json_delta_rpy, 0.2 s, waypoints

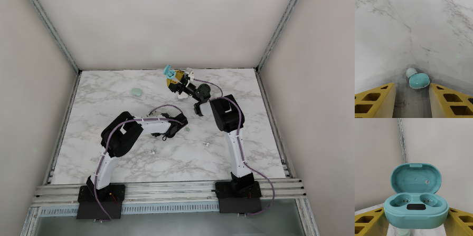R 521 -11 191, 48 83 29, 87 -47 -11, 58. L 340 88 13, 56 48 -68, 63 -78 -4, 35. Camera -147 -17 938, 50 -2 -87, -3 -100 1

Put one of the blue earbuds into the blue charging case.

{"right": {"position": {"x": 0.1, "y": -0.1, "z": 0.1}, "rotation": {"roll": 0.1, "pitch": 0.1, "yaw": 0.0}, "grip": 0.18}, "left": {"position": {"x": 3.6, "y": -5.5, "z": -1.6}, "rotation": {"roll": -3.1, "pitch": 0.9, "yaw": -0.5}}}
